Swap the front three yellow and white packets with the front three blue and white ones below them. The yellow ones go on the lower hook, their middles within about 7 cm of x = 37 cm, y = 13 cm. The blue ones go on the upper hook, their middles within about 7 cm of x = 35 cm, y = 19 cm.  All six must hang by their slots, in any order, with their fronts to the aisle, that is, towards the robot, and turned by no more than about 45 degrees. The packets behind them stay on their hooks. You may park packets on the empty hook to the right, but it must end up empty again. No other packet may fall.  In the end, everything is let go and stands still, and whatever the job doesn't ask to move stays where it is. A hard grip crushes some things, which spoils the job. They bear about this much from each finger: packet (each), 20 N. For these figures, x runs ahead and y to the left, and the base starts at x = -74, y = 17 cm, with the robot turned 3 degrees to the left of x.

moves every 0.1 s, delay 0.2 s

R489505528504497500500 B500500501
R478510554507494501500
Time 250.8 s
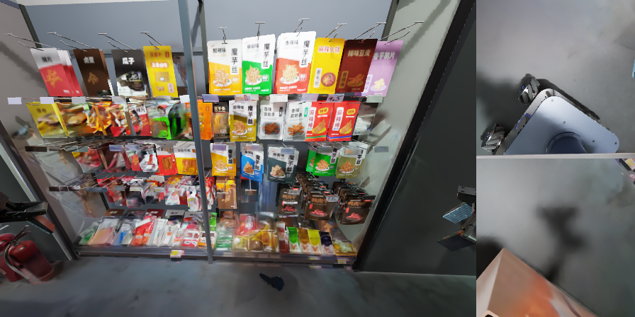C522 R624580319498595532577481561087 L378581312500596529577481561086 E500523

R470516564508492502496
R465519568509491502500
R458523570510490503495
R452527571511489503500
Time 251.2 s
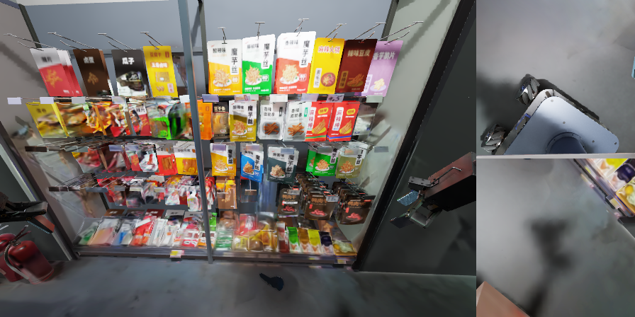C522 R616583338494591541572475564085 L378581312500596529577481561085 E500523

R444531567512488504500
R438534563512488506500
R432537555512487508500
R426539548512486509495
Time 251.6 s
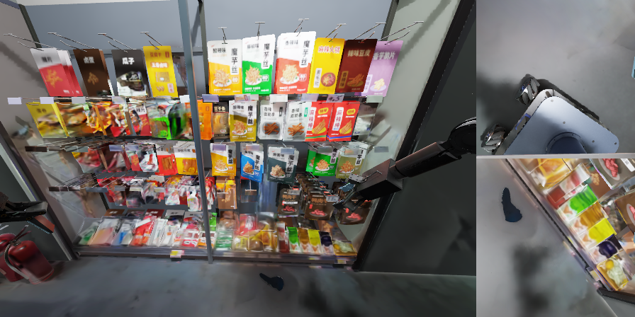C522 R591594373480579558562465570081 L378581312500596529577481561085 E500523

R421538536513487511493
R418536526513488513495
R419532512512489515500
R420529502512489517500
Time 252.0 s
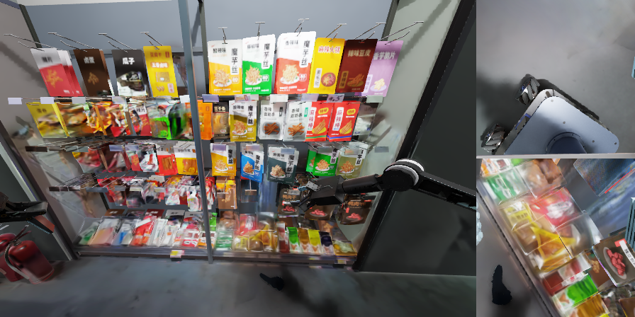C522 R558608392456560567554458573073 L378581312500596529577481561085 E500523

R427522491512491518496
R433516482511494520500
R444508474511496522495
R453502468510498523500
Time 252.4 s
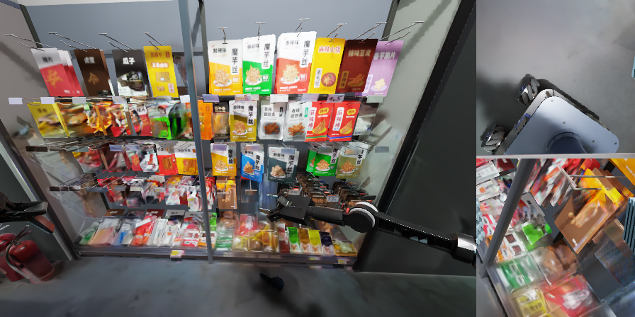C522 R525616392434531568555458572071 L378581312500596529577481561085 E500523

R467497466509502522500
R477493464508504522500
R492491464506506523500
R501490463505507522500
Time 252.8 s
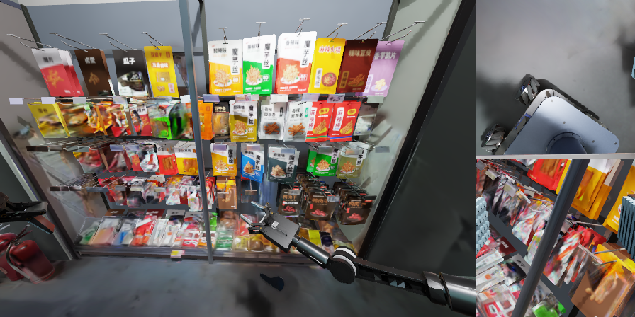C522 R507613378429495570567467566067 L378581312500596529577481561085 E500523

R511491465504509520494
R518491467503510518494
R523494470502511516500
R526496472502511515500
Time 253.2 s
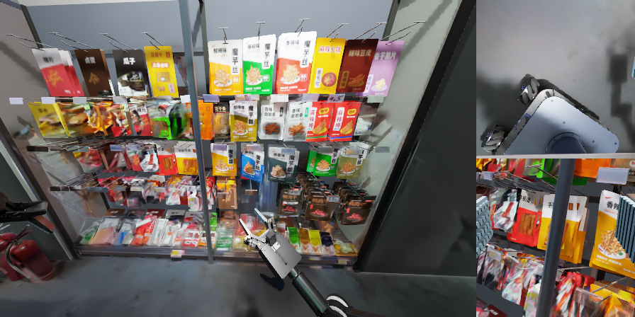C522 R508607365441469575581484557065 L378581312500596529577481561085 E500523

R515500485500506508500
R503504497
R500505501
R500504501
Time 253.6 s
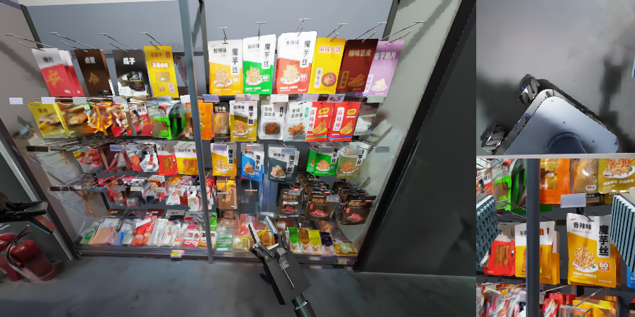C522 R518603354459457580589500546060 L378581312500596529577481561085 E500523

R500504502
R500504502
R500503501
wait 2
B504498501
B509496501
B513494501
B517493501
B518493501
B518493501
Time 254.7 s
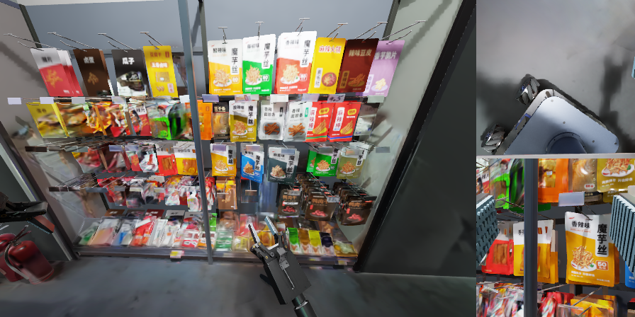C522 R516603353462457582591500542060 L375580315501596529579481559085 E500523

B517493501
B517492502
B517492502
B517492502
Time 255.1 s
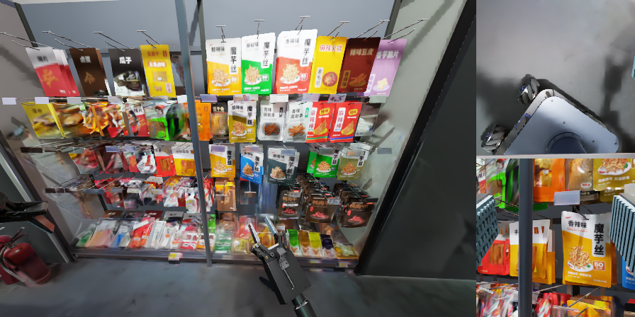C522 R514599351459457581589500545060 L375576308500596529577481561085 E500523

B518493501
B517493501
B517493501
B517493502
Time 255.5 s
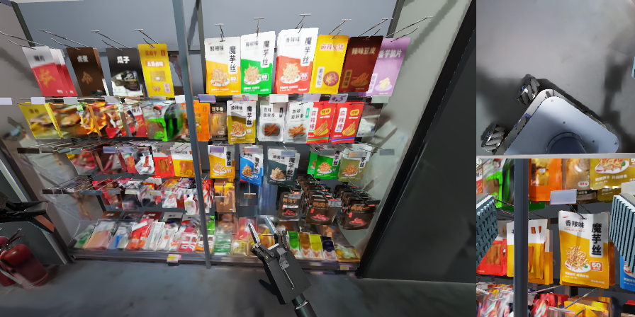C523 R518604352458457580589500546060 L379581308500596529576481562085 E500523

B517492502
B518492502
B518492502
B518492501
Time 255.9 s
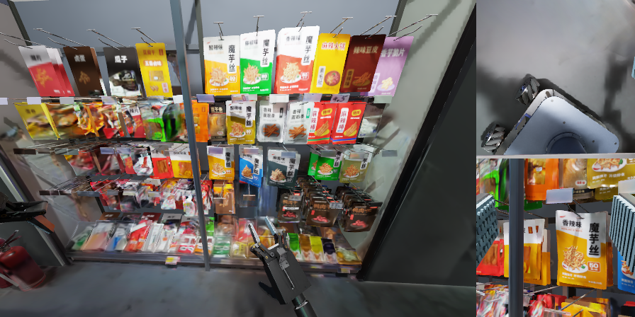C522 R518602354459457581589500545060 L378579312500596529577481561085 E500523

B517493501
B517493501
B517493501
B517493502
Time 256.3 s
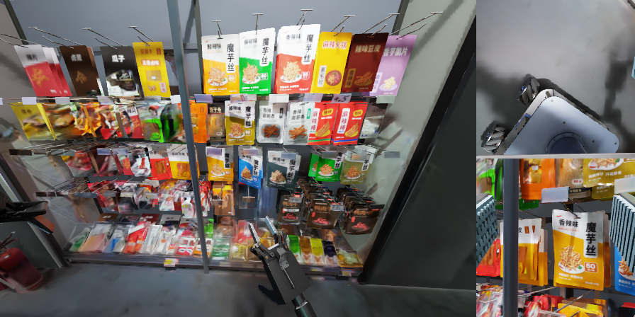C522 R519605356459457581589500545060 L379581315501596529577481561085 E500523

B518492502
B518492502
B518492502
B517492501
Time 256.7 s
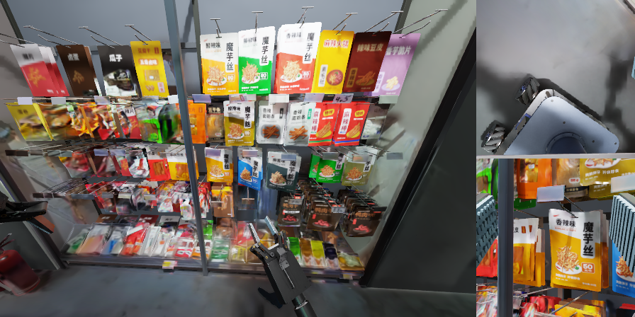C523 R519601352459457581589500545060 L379578310501596529577481561085 E500523

B517493501
B517493501
B517493501
B517493502
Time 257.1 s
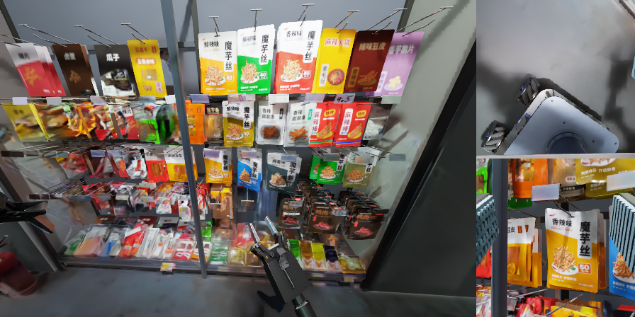C523 R515603353460457581590500544060 L375580312501596529577481561085 E500523

B517492502
B517492502
B518492502
B518493502
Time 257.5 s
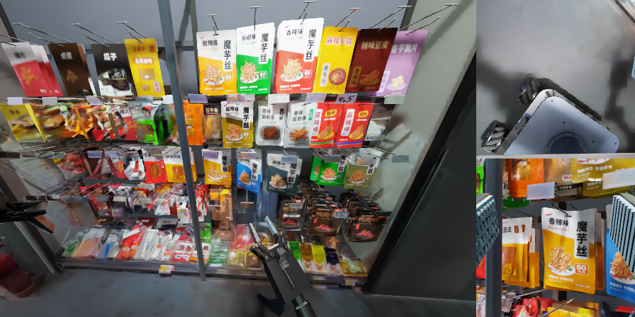C522 R514601356459457580589500546060 L375578313500596529576481562085 E500523

B518493501
B517493501
B517492501
B517492502
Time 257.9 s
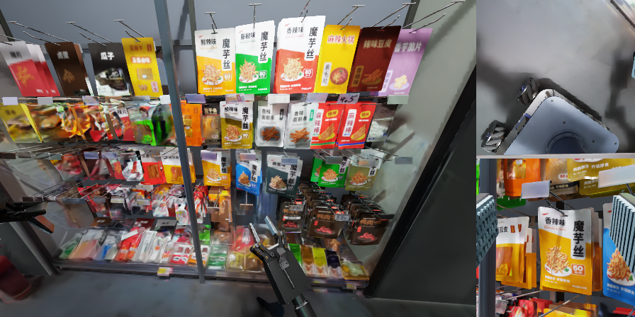C523 R518605355459457581589500545060 L378582313500596529577481561085 E500523

B517492502
B517493501
B517493501
B517493502
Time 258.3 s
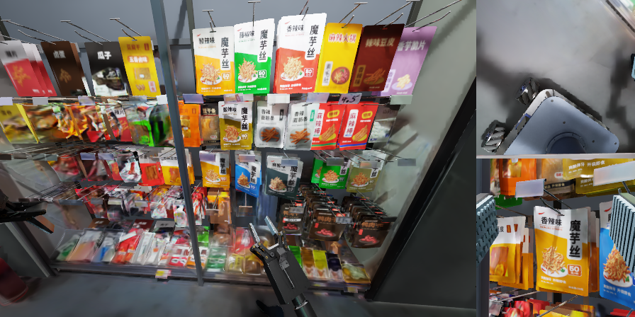C522 R516603355460457581590500544060 L376580315501596529578481560085 E500523

B518492502
B518492502
B518492501
B517492501
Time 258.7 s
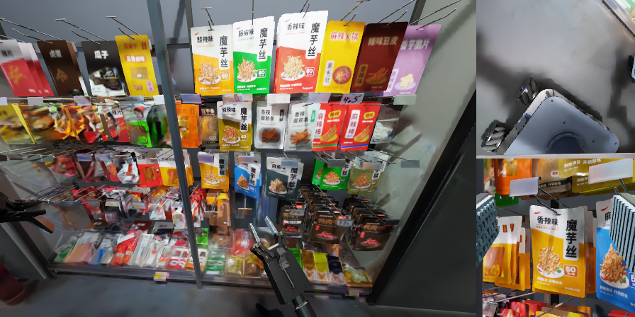C522 R517603354460457581590500544060 L377580314501596529577481561085 E500523

B517493502
B517493502
B517493501
B517493501
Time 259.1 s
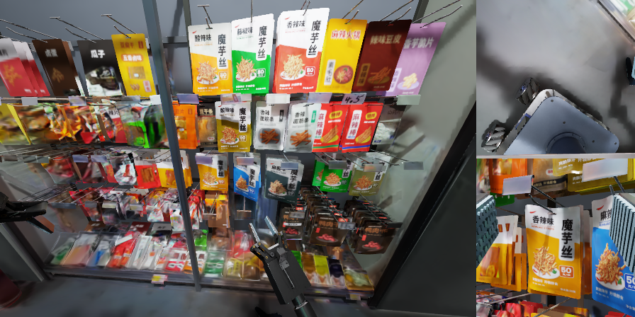C522 R515602357459457580589500546060 L375579314500596529576481562085 E500523

B517492502
B518492502
B518492502
B518493501
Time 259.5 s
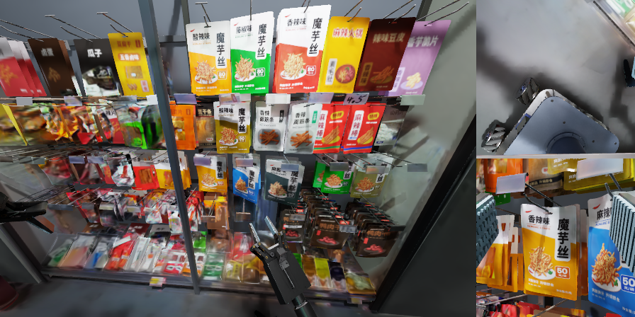C523 R518602355460457581590500545060 L378579315501596529577481561085 E500523

B517493501
B517493501
B517492502
B517492502
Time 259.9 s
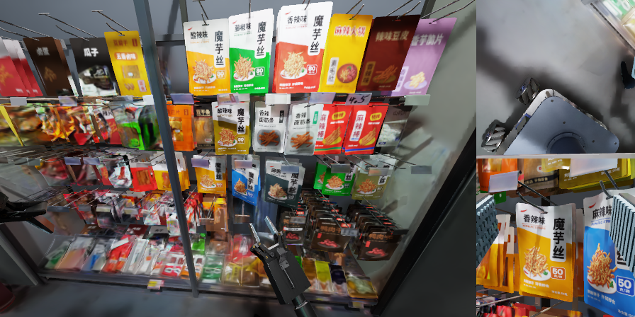C522 R517605354460457581590500544060 L377582314501596529578481560085 E500523

B517492501
B517493501
B518493502
B518493502
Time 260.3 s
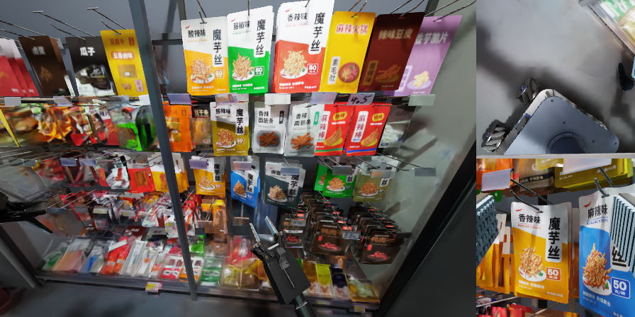C523 R517604354460457581590500544060 L377581314501596529578481560085 E500523

B518492502
B517492501
B517492501
B517493501
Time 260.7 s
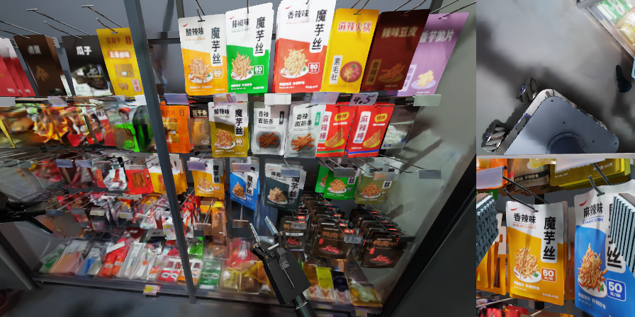C522 R522604354459457581589500545060 L382581313501596529577481561085 E500523

B517493502
B517493502
B517492502
B517492501
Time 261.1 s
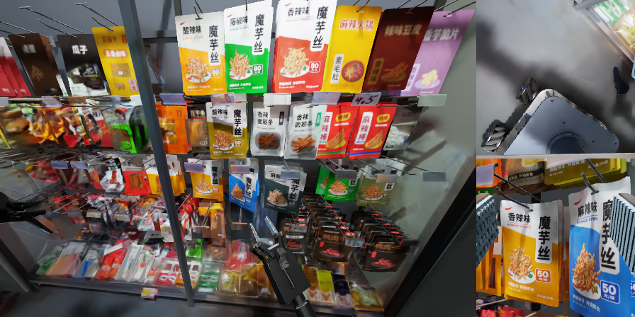C522 R517603359460457581589500545060 L377580318501596529577481561085 E500523

B518492501
B518492501
B518493502
B517493502
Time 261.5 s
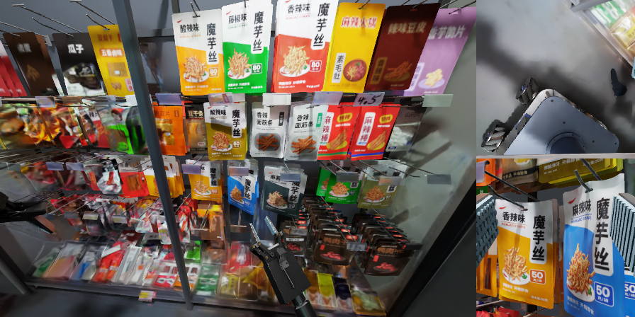C522 R517599353460457581590500544060 L377576313501596529578481560085 E500523

B517493502
B517492501
B517492501
B517492501
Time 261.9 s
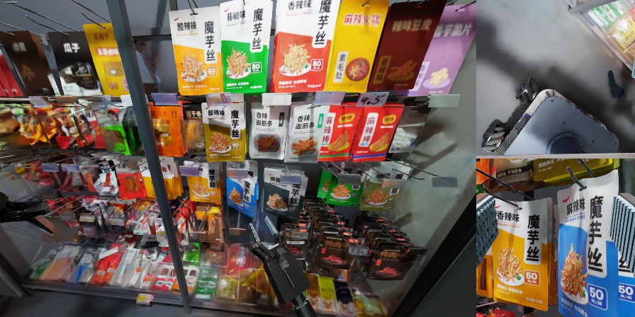C523 R515607356460457581590500544060 L375584315501596529577481561085 E500523

B517493502
B517493502
B518493502
B518492502
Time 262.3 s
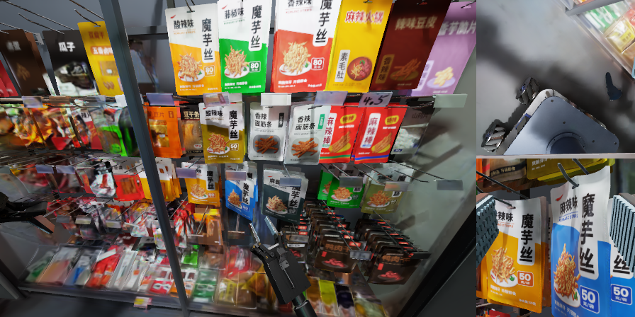C522 R520601354460457581590500544060 L380578313501596529577481561085 E500523

B518492501
B517492501
B517492501
B517493501
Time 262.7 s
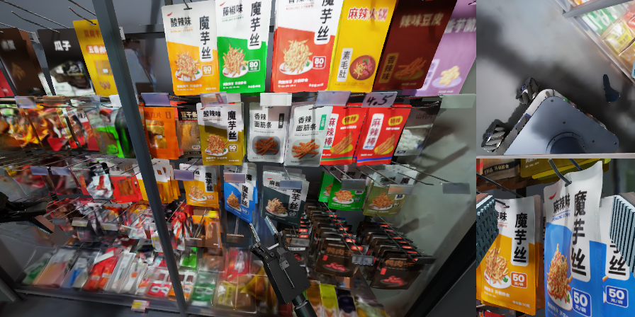C522 R515601354459457581589500545060 L375577311500596529577481561085 E500523

B517493502
B517493502
B517493502
B513494501
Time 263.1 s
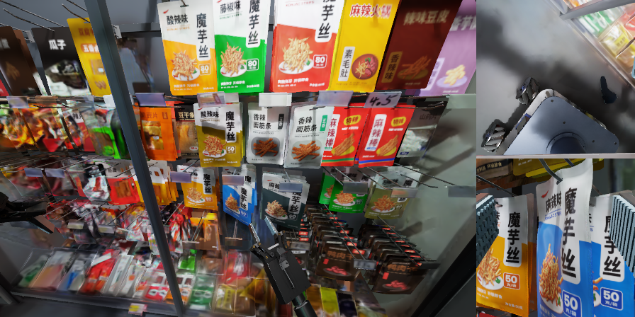C522 R515601355460457581590500545060 L375578314501596529577481561085 E500523

B508496501
hold
hold
hold
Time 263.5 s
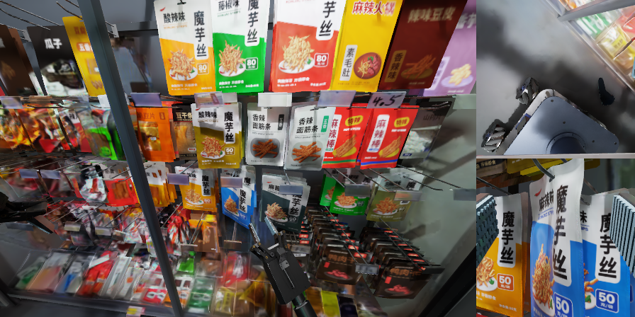C522 R515599353460457581590500544060 L375576313501596529578481560085 E500523

hold
R499494521500487501488
R498488542500473501488
R499486545502478498485
R497485539503485497500
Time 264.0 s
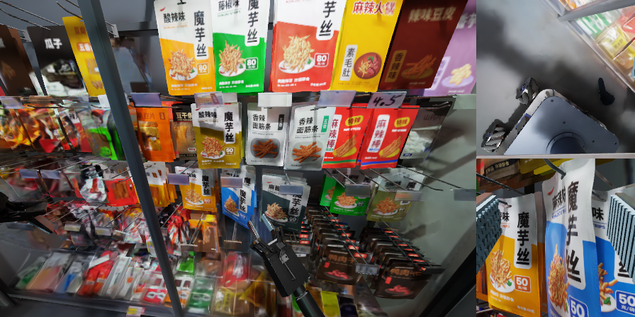C522 R514598358449457575582504558051 L375576313501596529578481560085 E500523

R489484529502492499495
R484484523
R482487518500500500495
R485488516
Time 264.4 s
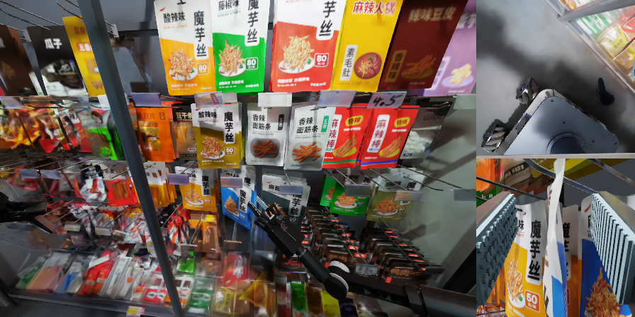C522 R511593374435457563569500572039 L375576313501596529578481560085 E500523

R488491513500500500491
R489492511501500500494
R494495505501500500475
R498498501500500500480
